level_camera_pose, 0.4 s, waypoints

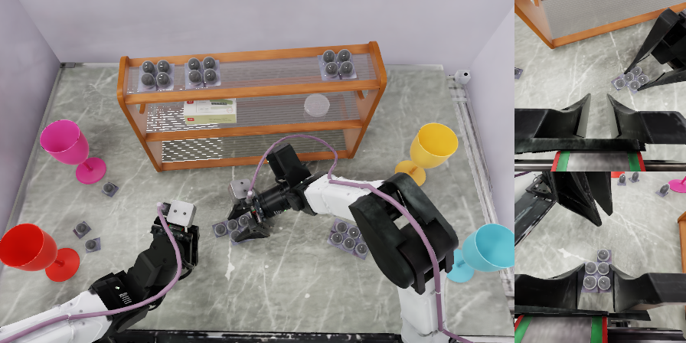R -56 825 269, -88 35 -33, -34 2 94, 50. L -154 792 246, 22 49 84, 97 0 -25, 35. Camera 852, -1 90 44, 100 1 0
R486706317412535467466502594050 L462698311522549584597500475035

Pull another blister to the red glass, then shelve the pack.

R486706317412535467466502594044 L475700314547544577586499448035
